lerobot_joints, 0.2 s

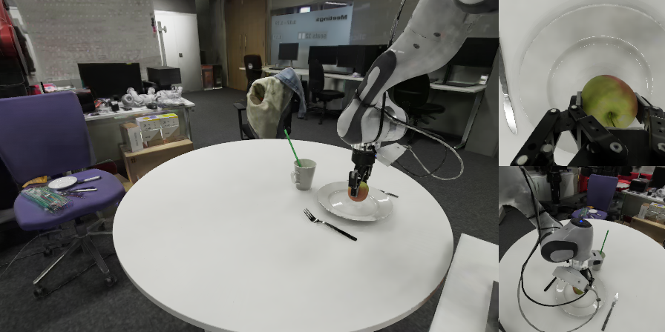R joints -9 26 -19 -129 17 153 -41, 458 -271 68, -2 -1 -100, 1 100 -1, 64. Camera 174 563 555, 63 -65 -43, -72 -69 -2
{"j1.pos": -9.2, "j2.pos": 26.2, "j3.pos": -19.5, "j4.pos": -128.9, "j5.pos": 16.6, "j6.pos": 152.5, "j7.pos": -41.5, "grip.pos": 73}

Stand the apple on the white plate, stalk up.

{"j1.pos": -12.1, "j2.pos": 29.8, "j3.pos": -16.2, "j4.pos": -126.7, "j5.pos": 19.8, "j6.pos": 154.9, "j7.pos": -45.0, "grip.pos": 26}
